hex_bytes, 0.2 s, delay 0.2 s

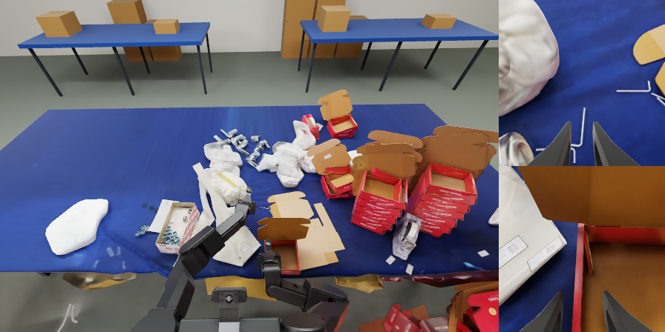R 68 1056 450, -3 71 70, 100 0 5, 34. L -18 1062 741, 16 74 65, 97 0 -25, 18. Camera 1146, -1 71 70, 100 2 0

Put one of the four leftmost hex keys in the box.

800800800800800800A8F7B080390F80081580BCDD
